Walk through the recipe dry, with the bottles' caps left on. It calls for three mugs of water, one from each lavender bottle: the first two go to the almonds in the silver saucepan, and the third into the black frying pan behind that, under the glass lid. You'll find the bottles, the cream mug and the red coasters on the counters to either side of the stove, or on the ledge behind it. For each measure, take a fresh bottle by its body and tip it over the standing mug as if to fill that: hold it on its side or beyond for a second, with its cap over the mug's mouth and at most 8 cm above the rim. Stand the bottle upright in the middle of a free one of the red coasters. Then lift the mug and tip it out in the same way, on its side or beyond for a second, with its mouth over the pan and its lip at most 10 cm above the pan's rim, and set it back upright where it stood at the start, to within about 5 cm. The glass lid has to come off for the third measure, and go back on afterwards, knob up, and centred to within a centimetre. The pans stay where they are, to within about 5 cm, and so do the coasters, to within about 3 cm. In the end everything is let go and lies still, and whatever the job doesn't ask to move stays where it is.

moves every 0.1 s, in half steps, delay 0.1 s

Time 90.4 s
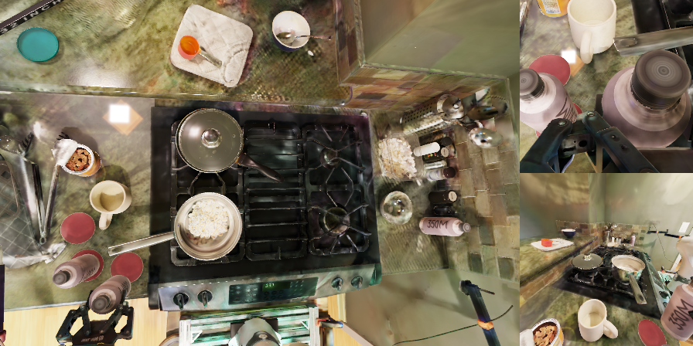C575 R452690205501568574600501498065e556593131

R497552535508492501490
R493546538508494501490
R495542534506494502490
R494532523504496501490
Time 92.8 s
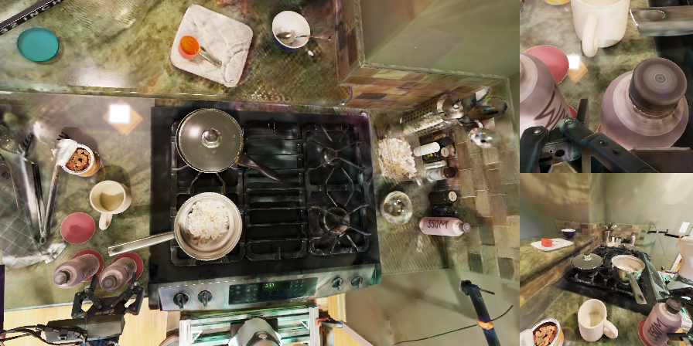C575 R451707212498564577600500503090e545594140

R505500498
R503498499
hold
R503496499
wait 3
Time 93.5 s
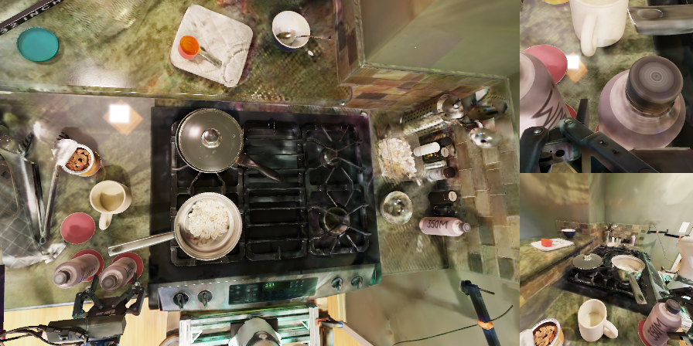C575 R451707212498564577600500503090e545594139

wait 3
R500482477
R500462451
R501428424497502501500
R504398408497504503500
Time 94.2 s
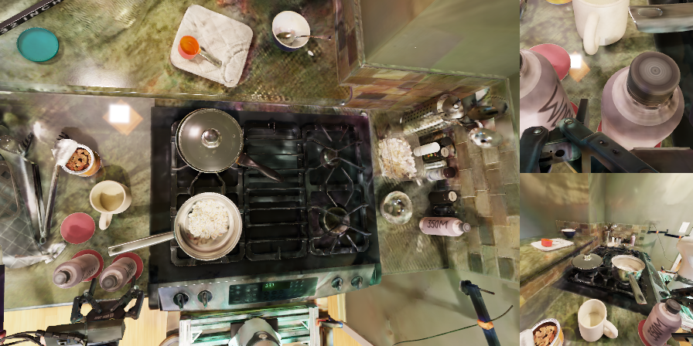C575 R451705208496565576600502503090e548593137

R513378449489510509460
R519370494478518516460
R526394547471520516460
R527422577468520514471
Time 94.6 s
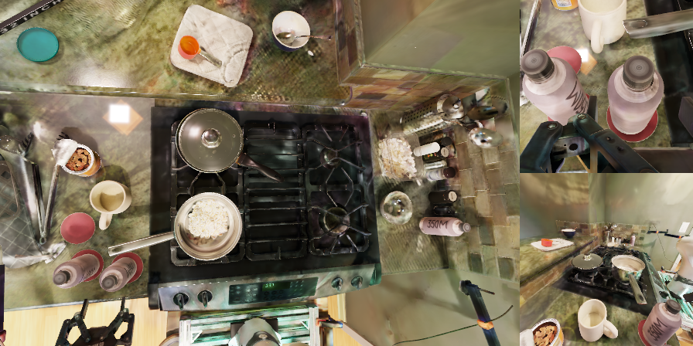C575 R451689201495569572600510497070e558594130

R521454581466516512481
R510480582464512507492
R503492585463510504500
R497498590463508502500
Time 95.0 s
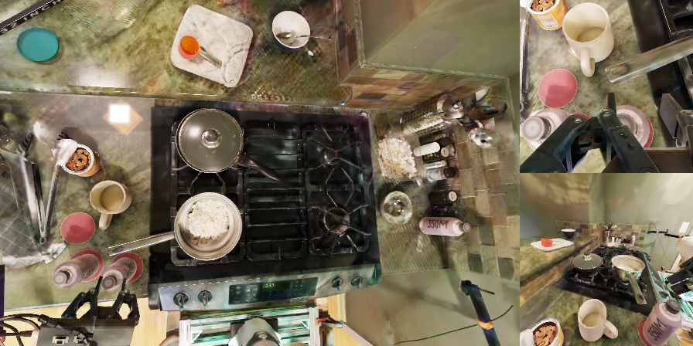C575 R456679213496578562598516485046e564594130

R488504572470506500500
R482512576471506499500
R479520581467506497500
R479524592465506497500
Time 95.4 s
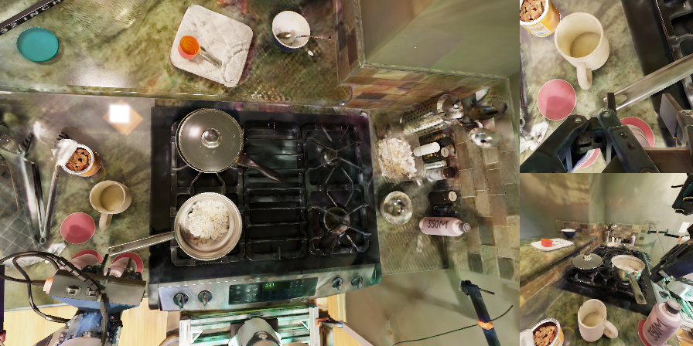C575 R458678224496586551596517478046e561593135

R480522582470506494500
R475532580471506492500
R467542578468508489500
R465548579466508488500
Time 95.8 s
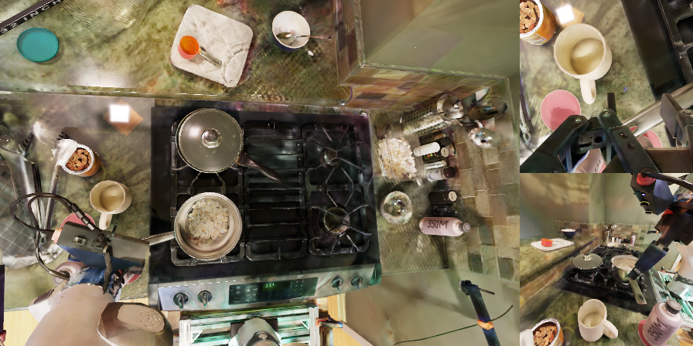C575 R457680237497592538595515471046e552593144

R465544571470506488500
R465550558477504488500
R464552543479504488500
R467552529480502489500
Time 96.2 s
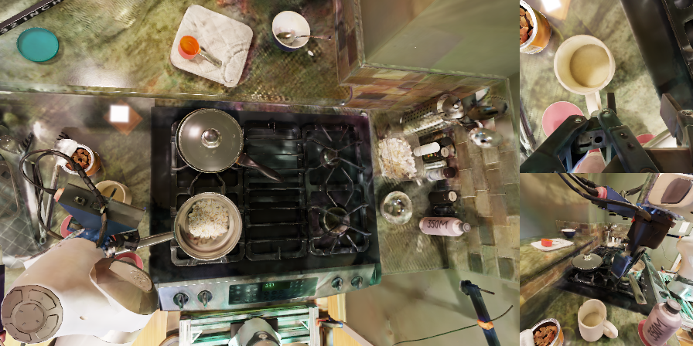C575 R454685247501596529593509465046e543595153

R471548522482502490500
R476542519484500490500
R480536516486500491500
R483532513488498492500
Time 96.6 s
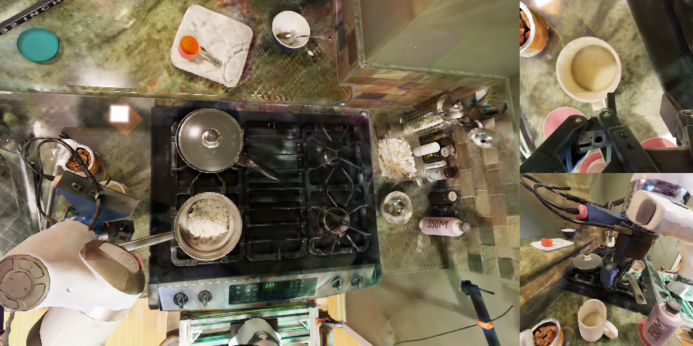C575 R452690249504597526593506463046e537597157

R485530512488498492500
R486530510488498492500
R486532510488498492500
R487528506488498492500
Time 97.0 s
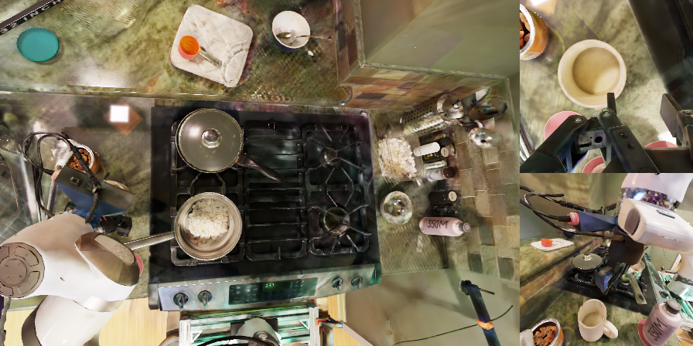C575 R450692251505597524592504462046e534598159

R490524503489498494500
R491520501489498494500
R494516500489498494500
R494516498491496495500
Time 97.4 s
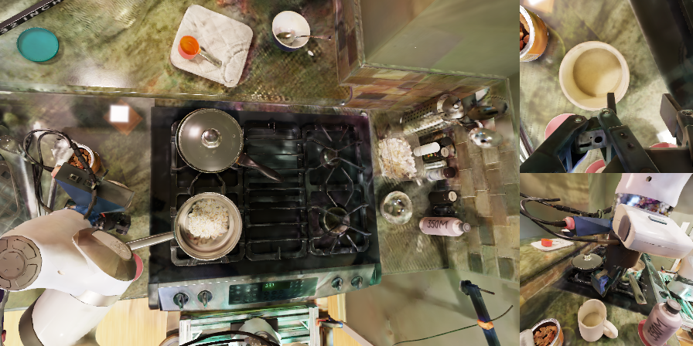C575 R450693252506597523592504461046e532599161

R494516498491496495500
R494516500493496496500
R494512500495498496500
R496506501
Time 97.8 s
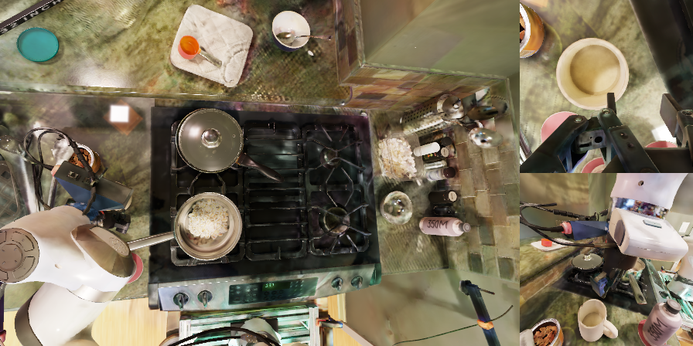C575 R449695252508598520593500462046e531600162

hold
R499496497
R499496496
R501496496
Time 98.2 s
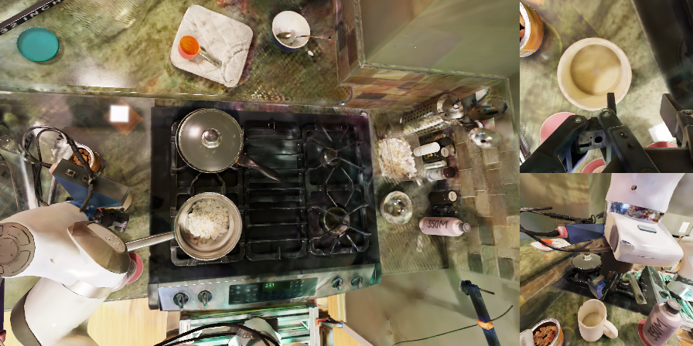C575 R449696252508598519593499463046e530601163

R503498497
R503498497
R503498497
R503498497
R503498497
R503498497
R503498497
R503498497
R503500497
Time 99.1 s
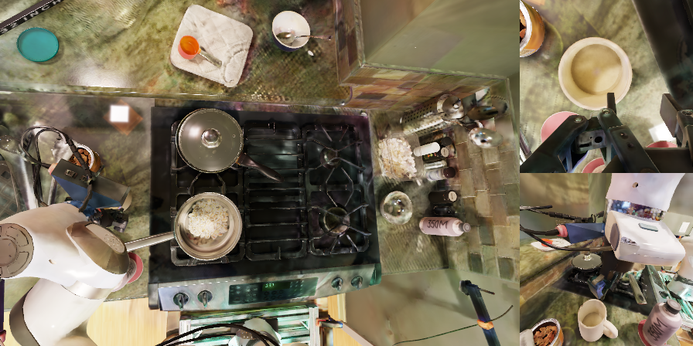C575 R449695252508598519593500463046e530600163

R503502497
R503502497
R503502497
R503502497
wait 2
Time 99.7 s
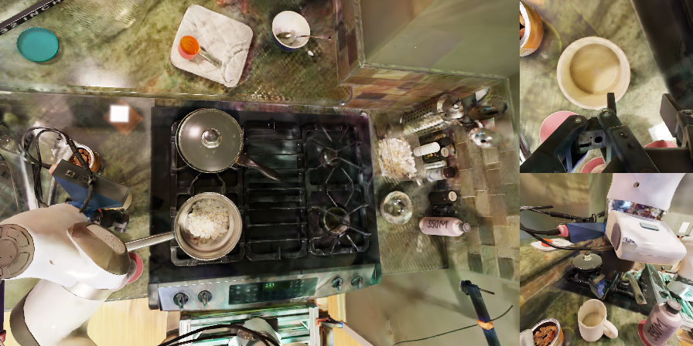C575 R449695252508598519593499463046e530600162

hold
hold
hold
R500530506
R502560513
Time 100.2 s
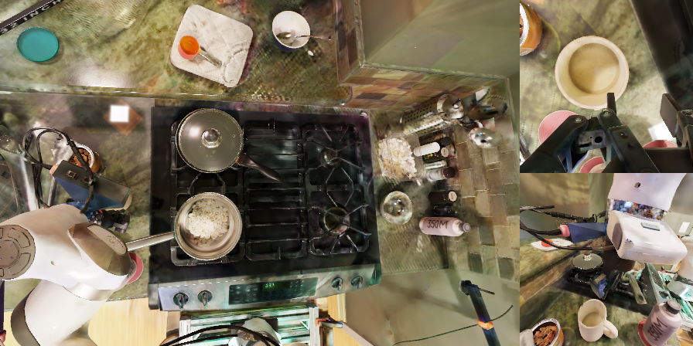C575 R449695251508598519593499463046e530600162

R502582518
R499576521
R497572522
R494562523
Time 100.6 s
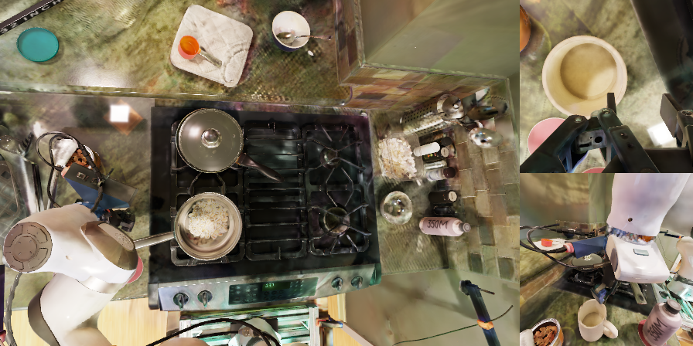C575 R451706252509598518593499463046e528601164

R494554525
R494546523
R494540523
R493534521
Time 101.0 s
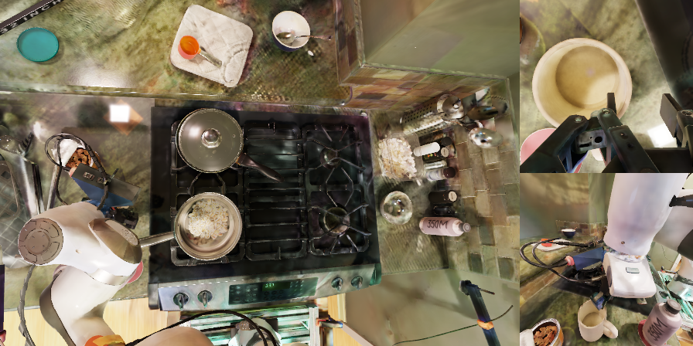C575 R451711253509598518593499463046e527602165

R493532521
R493530521
R493530521
R493530521
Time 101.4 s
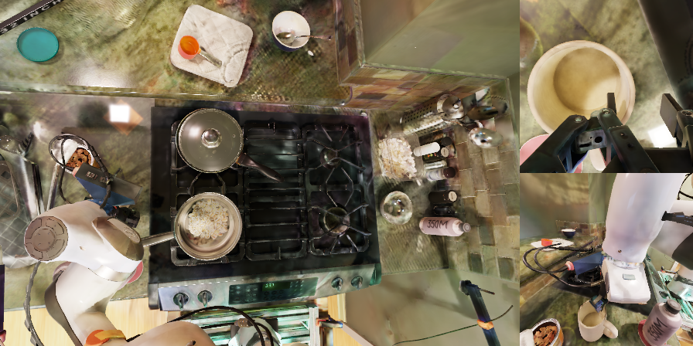C575 R451715254509598518593499463046e525603166

R494524519
R494520517
R492514516
R492512516
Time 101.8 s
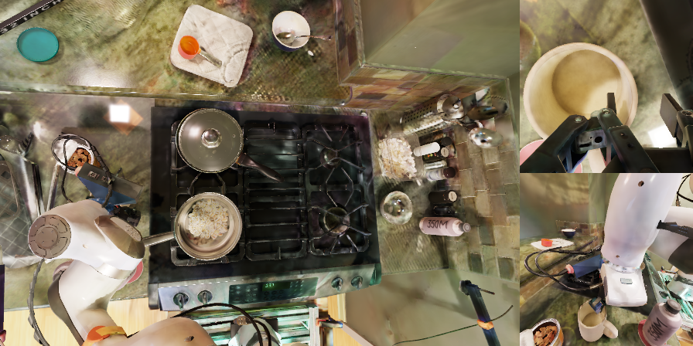C575 R452717254509598518593499463046e525604167

R492510516
R492510516
R494510513
R494508511502500501460
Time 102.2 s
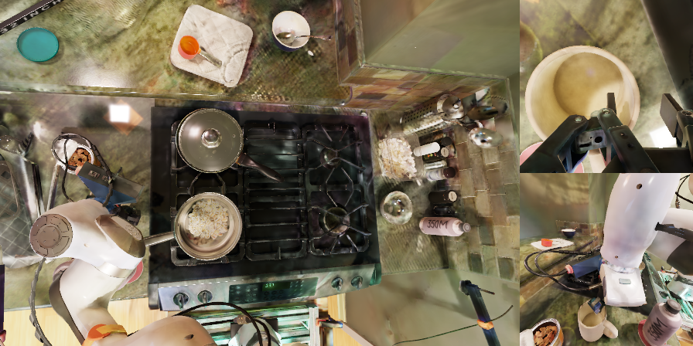C575 R451717255508598519593499463046e524604168

R496504507500500500460
R494498504500500500460
R495496502500500500468
R495494502500500500479
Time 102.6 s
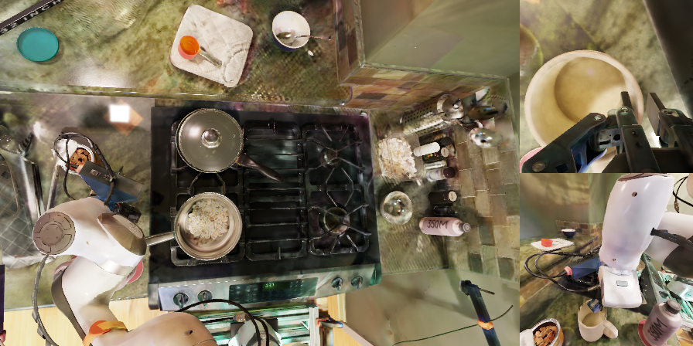C575 R451719256508598519593500462016e524605168

R497496501501500498489
R500498500501500498492
R502498501501500498492
R502498501501500498492
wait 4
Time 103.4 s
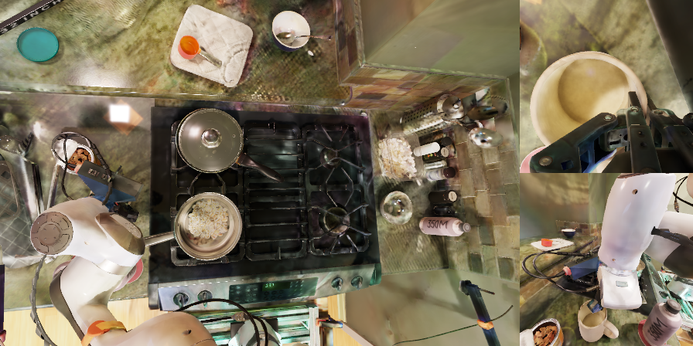C575 R450718256508598519593500462008e524605169

hold
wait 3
R503468499
R503438499
R516398495501510503492
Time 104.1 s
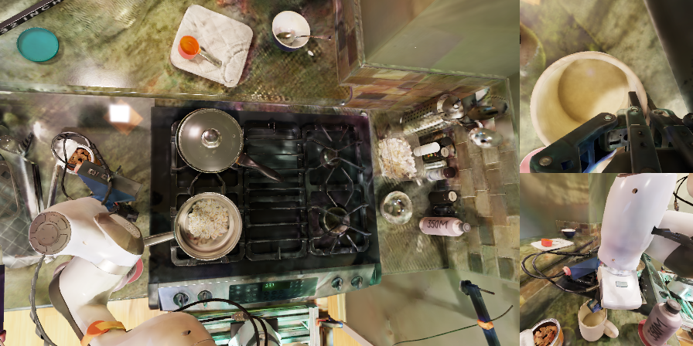C575 R451718256509598519593499462008e524605168

R531366489502518505492
R560352480504532508492
R581352473504542508492
R600366462502548511492
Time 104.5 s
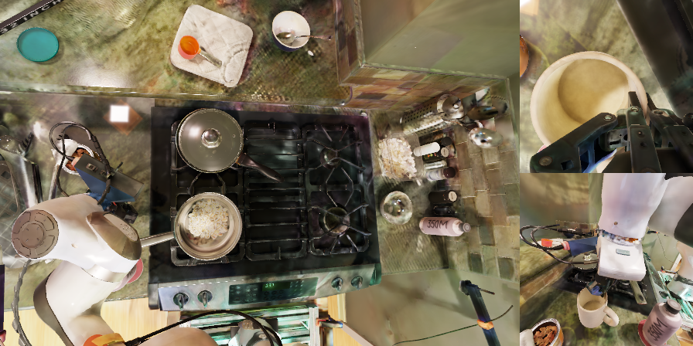C575 R456699256511598519586500450008e531601163

R607380452500550513492
R611396441494548517492
R612406431490548522492
R603420427485544531492
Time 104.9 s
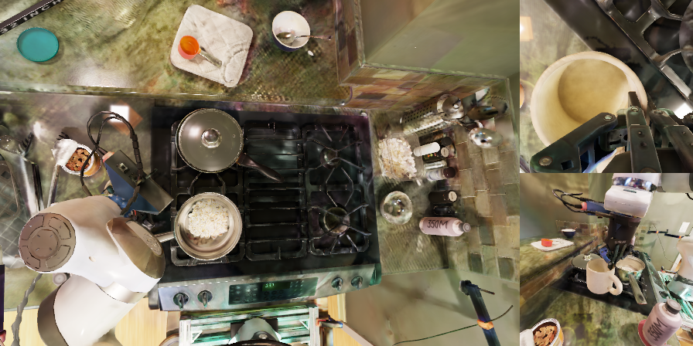C575 R471681253512598516570503429008e543596155

R592430423481542538492
R578444425477538543492
R569454428476534545492
R554466436474530546492
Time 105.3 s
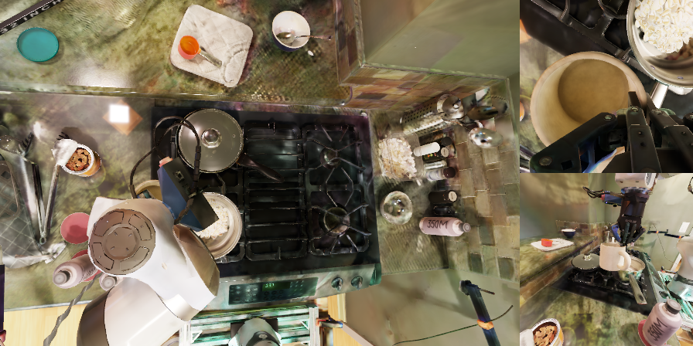C575 R484671247501600507555505417008e555593147

R543474441473528548492
R530480449471526549492
R522484455471524549492
R516486459471520549492
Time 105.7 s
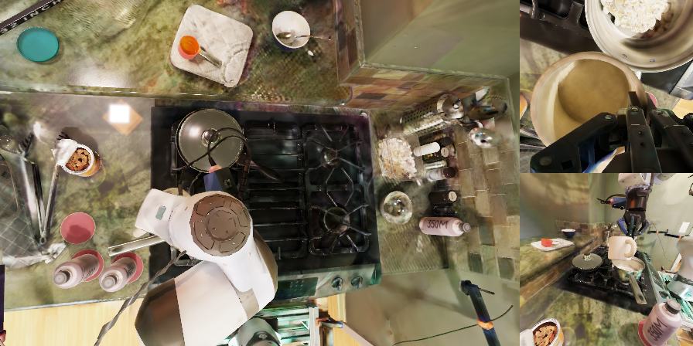C575 R492667241482598495539502408008e565594141

R512486464471518549492
R509486467468516550492
R506486470468516550492
R505486474468516550492
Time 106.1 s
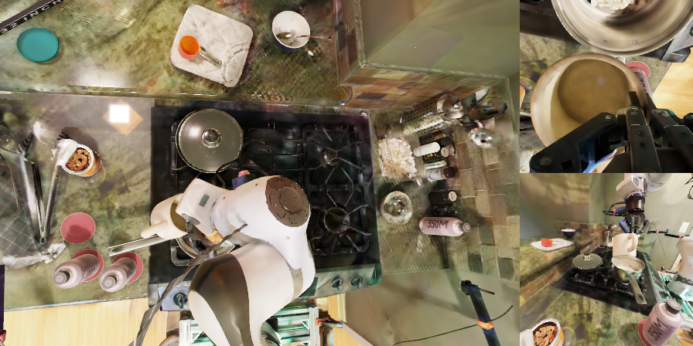C575 R496667237462591483528493404008e569594140

R504486476470516551492
R503486478469516553492
R503488478467516552492
R504488482468516550492
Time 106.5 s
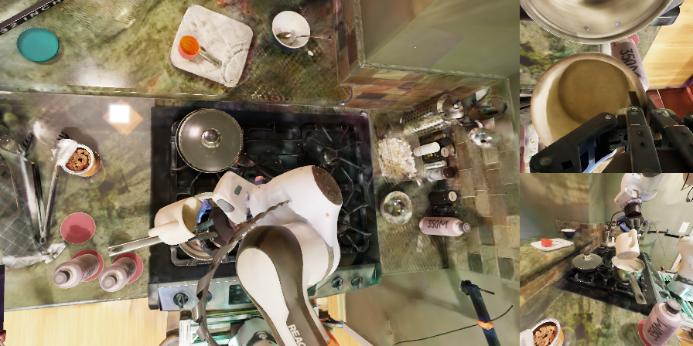C575 R499666235443578472521481404008e572595141

R505488487468516550492
R503488491466516550492
R503490492466516550492
R504490495466516550492
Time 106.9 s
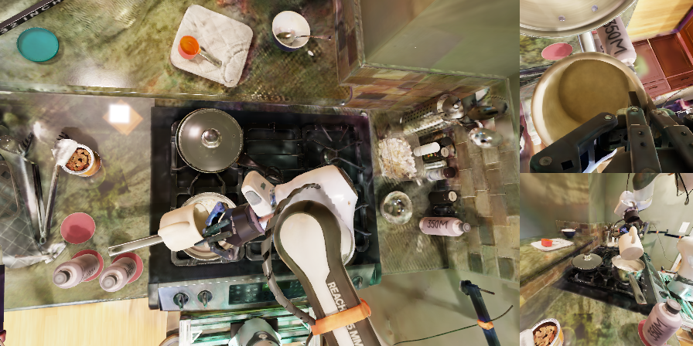C575 R501666232427559465518467407008e573595143

R505490498467516548492
R504490499467516548492
R506490502465516547492
R505490504467516546492
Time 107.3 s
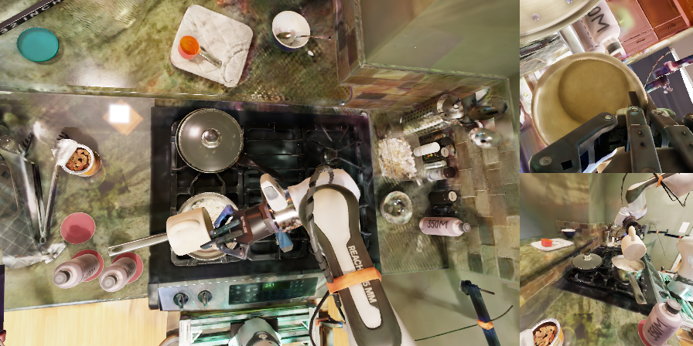C575 R504666230416536461519452414008e570595149

R504490508468516544492
R501492509477514537492
R501492509478514535492
R503490510478514535492
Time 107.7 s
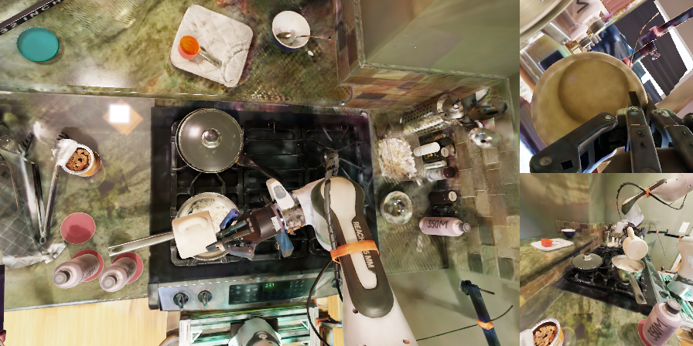C575 R507666229409515461523440423008e564595156

R503488510480514533492
R502490511489514526492
R500490513498512518492
R500486513501510515492
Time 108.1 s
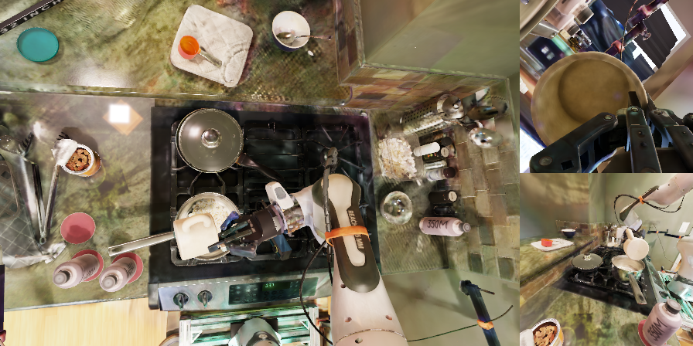C575 R507667229408503462527434430008e558596163

R500478513504510514492
R500476513506510515492
R501482509505508510492
R501488503504506508492
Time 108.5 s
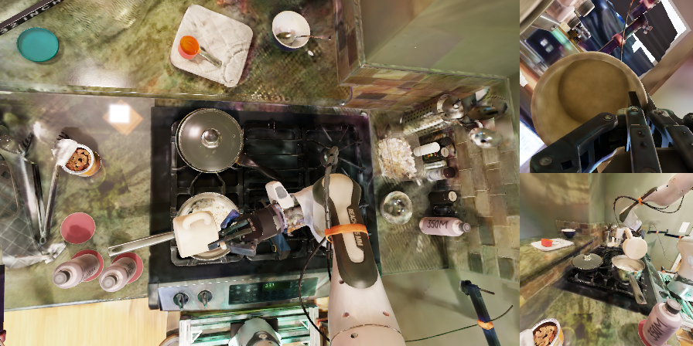C575 R507666231407499464528435429008e557597164

R499494497
R498496495
R498496495
R499496497
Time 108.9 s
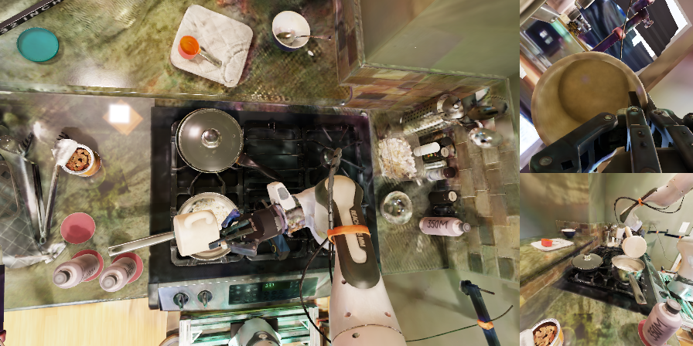C575 R507665231406497466528437428008e558596163

hold
hold
hold
R499504502
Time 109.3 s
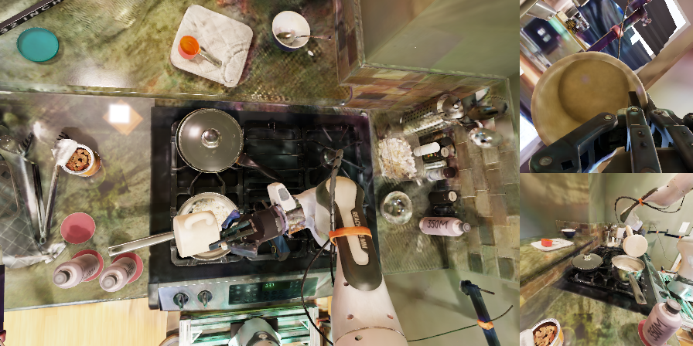C575 R507664230406496466529438427008e558596163

R497504501
R497504501
R497504501
hold
hold
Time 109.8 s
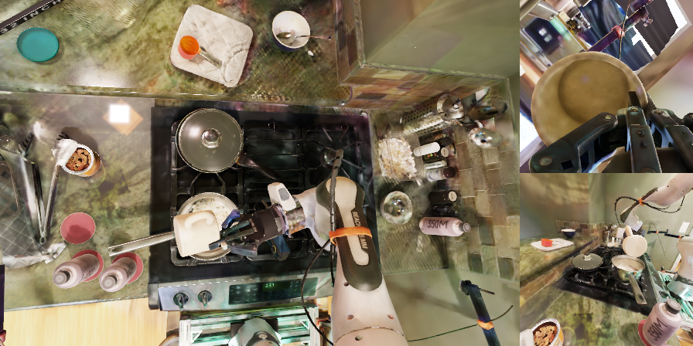C575 R507665231406497467528438427008e558596163

hold
hold
R490500503510492491492
R480498510521486482492
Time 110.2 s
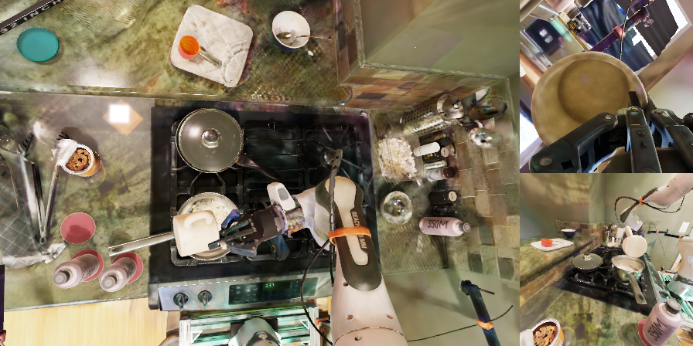C575 R507665231406497467528437427008e558596162

R472498514534480474492
R466496518540476469492
R466496520544474469492
R468498521544472469492
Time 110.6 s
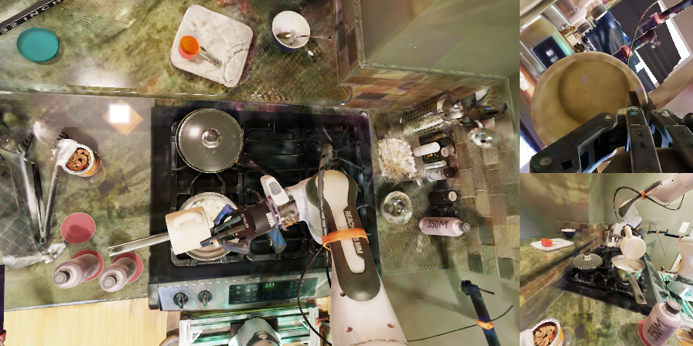C575 R502665232409513460527444421008e560596160

R469504521544472469492
R469508523544472471492
R469514523546472471492
R468516525546472471492
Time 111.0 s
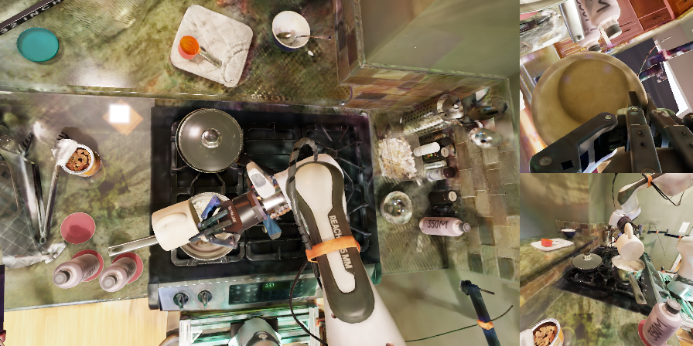C575 R497664235417534455529457415008e561595158

R468520525546472469492
R468520525544470469492
R470520526544470469492
R470522526544470469492
